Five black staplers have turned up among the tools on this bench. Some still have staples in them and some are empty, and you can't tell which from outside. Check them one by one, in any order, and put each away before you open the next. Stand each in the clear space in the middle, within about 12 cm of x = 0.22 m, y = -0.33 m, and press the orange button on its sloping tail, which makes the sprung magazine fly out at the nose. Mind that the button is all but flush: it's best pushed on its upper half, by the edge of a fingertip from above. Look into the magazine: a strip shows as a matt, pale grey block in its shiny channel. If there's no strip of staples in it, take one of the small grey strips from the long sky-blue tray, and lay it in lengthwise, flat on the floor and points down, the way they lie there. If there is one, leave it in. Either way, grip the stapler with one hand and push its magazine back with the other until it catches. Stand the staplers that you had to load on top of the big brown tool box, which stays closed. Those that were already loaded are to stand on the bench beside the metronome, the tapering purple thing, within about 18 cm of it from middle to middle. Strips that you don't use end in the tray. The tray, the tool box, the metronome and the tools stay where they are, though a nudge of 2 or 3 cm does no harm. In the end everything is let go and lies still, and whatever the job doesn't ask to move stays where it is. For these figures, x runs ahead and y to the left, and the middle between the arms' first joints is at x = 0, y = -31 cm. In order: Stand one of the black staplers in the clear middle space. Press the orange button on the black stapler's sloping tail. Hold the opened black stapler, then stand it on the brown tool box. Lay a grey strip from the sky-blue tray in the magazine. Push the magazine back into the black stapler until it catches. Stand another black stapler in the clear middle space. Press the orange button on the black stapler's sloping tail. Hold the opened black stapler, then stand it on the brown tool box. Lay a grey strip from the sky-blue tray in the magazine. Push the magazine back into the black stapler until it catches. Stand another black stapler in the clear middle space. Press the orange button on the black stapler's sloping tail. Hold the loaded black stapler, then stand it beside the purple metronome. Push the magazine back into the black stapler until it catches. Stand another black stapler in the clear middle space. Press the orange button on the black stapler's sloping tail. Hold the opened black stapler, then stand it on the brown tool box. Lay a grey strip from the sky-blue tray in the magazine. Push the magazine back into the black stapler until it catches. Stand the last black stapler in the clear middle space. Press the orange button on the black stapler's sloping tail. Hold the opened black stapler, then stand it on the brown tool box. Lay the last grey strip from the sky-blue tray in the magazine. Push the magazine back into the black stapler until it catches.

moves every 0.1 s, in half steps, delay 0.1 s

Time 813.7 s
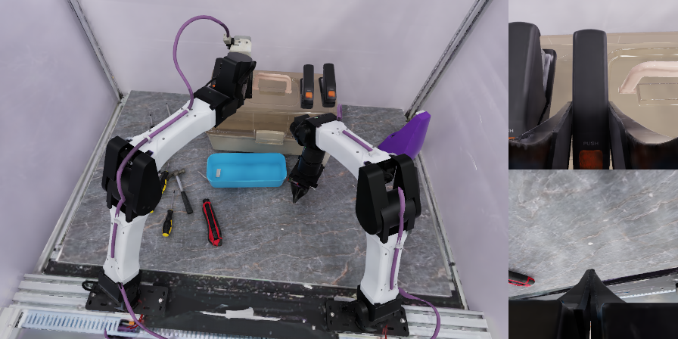C556 R534694353493599487587499451003 L492647427507532594600501492029

R500500500500500500540 L498500500500498500517
R500500500500500500516
R500500500500500500512 L497486484
R500500500500500500505 L496466472
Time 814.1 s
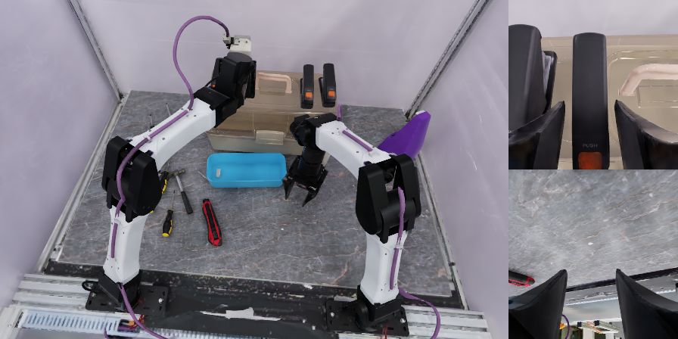C556 R534694353493599487587499451051 L492647428507531595600500493046

L495448460
L497432450
L496414446
L500400448504502496500
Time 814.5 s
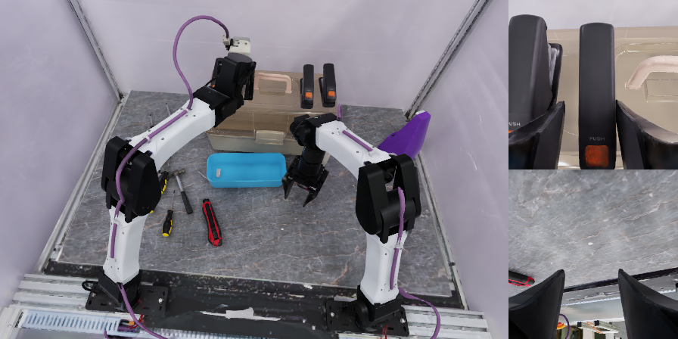C556 R534694353493599487587499451053 L490648426504535594600503494046

L505404454506502494500
L505414458506502494500
L505428460504502494500
L507434461502502494500
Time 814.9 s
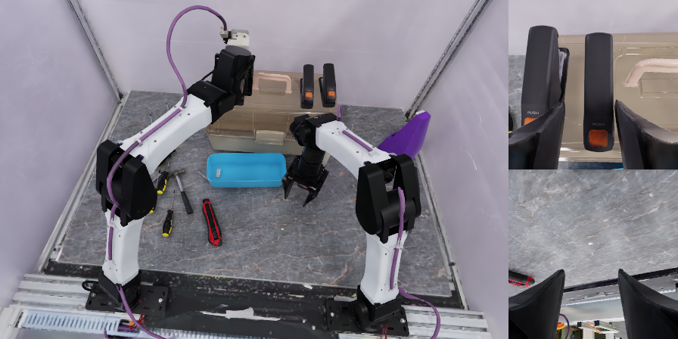C556 R534694353493599487587499451053 L490641423504534594600503495046

L507432461504502494500
L507428461504502494500
L507430461504502494500
L507430461503502492500
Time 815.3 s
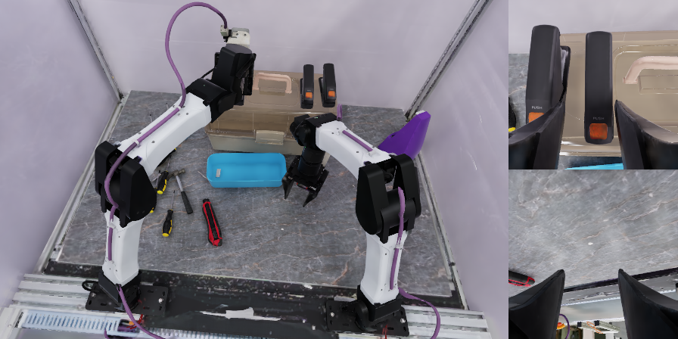C556 R534694353493599487587499451053 L490639421504535594600504495046

L508434463505502492500
L506442468503502492500
L506444470505502492500
L506446472506502494500
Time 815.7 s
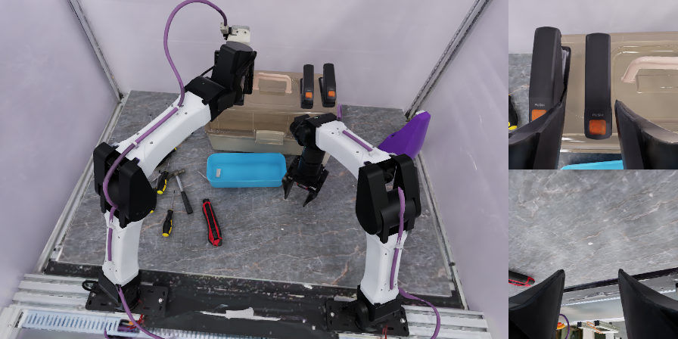C556 R534694353493599487587499451053 L490637420504535594600504495046

L506446472505502492500
L506446472505504492500
L506450476505504492500
L505460484504502494500
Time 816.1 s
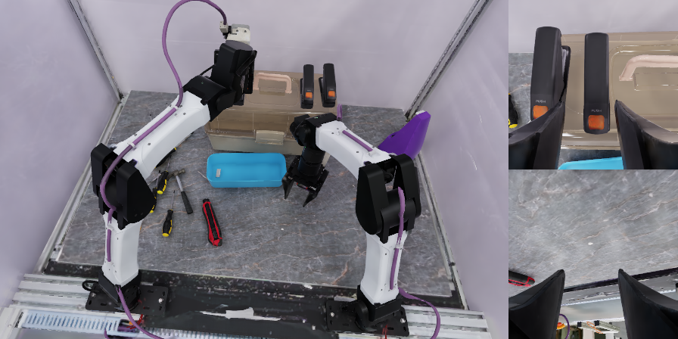C556 R534694353493599487587499451053 L490634418504534594600503494046

L504482494
L502508502
L502526502494500504500
L502526504494500504500
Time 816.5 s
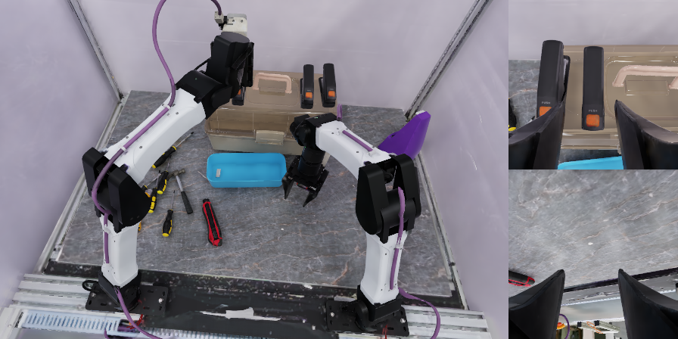C556 R534694353493599487587499451053 L490627416506531595600499494046

L502524504
L502522506
L504520506
L504520506
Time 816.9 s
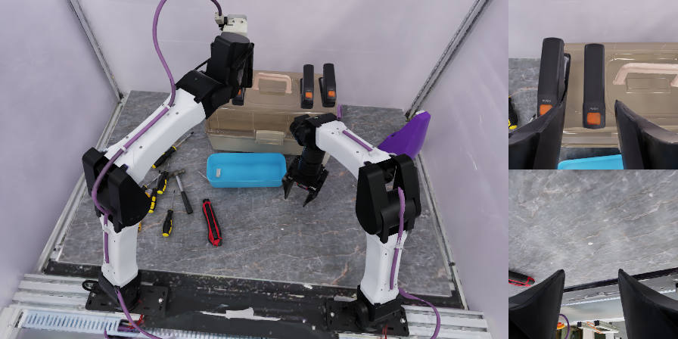C556 R534694353493599487587499451053 L490628416506532595600500494046

L504520506
L504518506
L502514504
L500508502
hold
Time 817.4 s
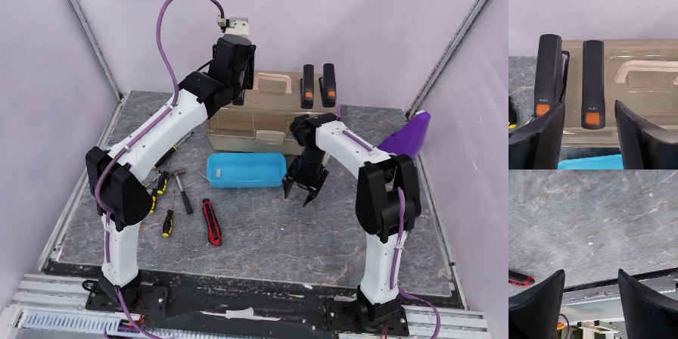C556 R534694353493599487587499451053 L491630417506533594600501494046

hold
hold
hold
hold
L500496500
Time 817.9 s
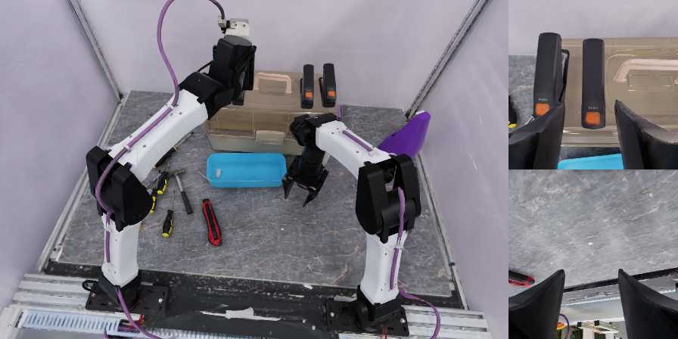C556 R534694353493599487587499451053 L491631417505533594600501494046

L500494500
L500494500
L500494500
L500494500
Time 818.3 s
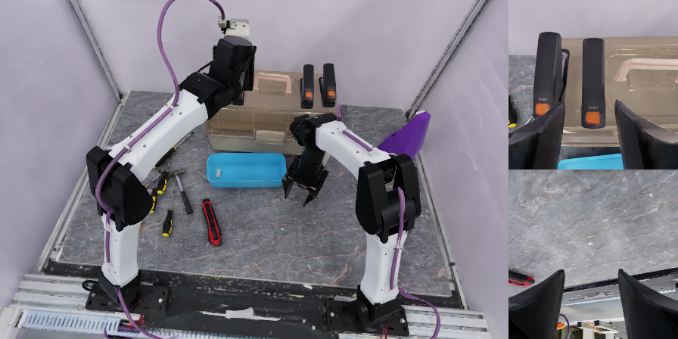C556 R534694353493599487587499451053 L491631417505533594600501494046

L500494500
L500494500
L500494500
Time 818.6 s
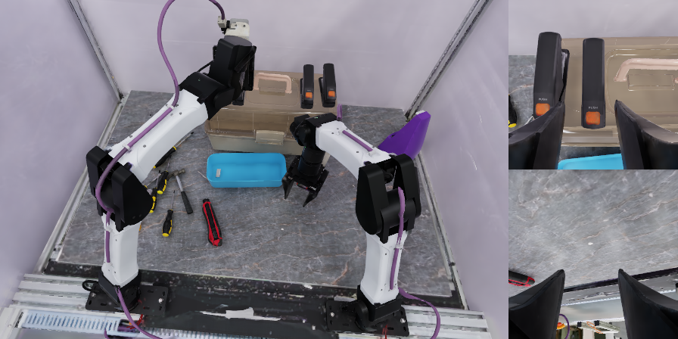C556 R534694353493599487587499451053 L491631417505533594600501494046

done
